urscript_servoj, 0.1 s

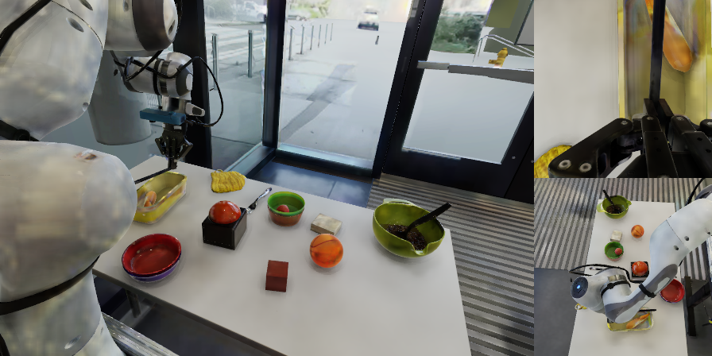R joints 23 46 3 -81 3 112 18, 576 296 124, -31 -3 -95, -8 100 -1, 8. Camera -116 -325 599, 80 32 -50, 39 -92 3
servoj([0.3985, 0.8021, 0.0451, -1.4067, 0.0590, 1.9518, 0.3218])
rq_move(231)

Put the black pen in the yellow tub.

servoj([0.3973, 0.8905, 0.0371, -1.3488, 0.0691, 1.9929, 0.3267])
rq_move(255)
